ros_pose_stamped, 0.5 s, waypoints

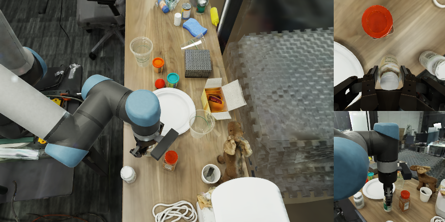R 510 -169 100, -1 0 -100, -68 -74 0, 40. Camera 535 -404 827, 6 44 -89, 100 -7 3
pose: {position: {x: 0.5101, y: -0.1694, z: 0.1000}, orientation: {x: 0.932, y: -0.364, z: -0.004, w: 0.000}}
gripper: {position: 0.0401}

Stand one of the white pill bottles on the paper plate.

pose: {position: {x: 0.5104, y: -0.1698, z: 0.1398}, orientation: {x: 0.932, y: -0.364, z: -0.001, w: 0.001}}
gripper: {position: 0.0001}
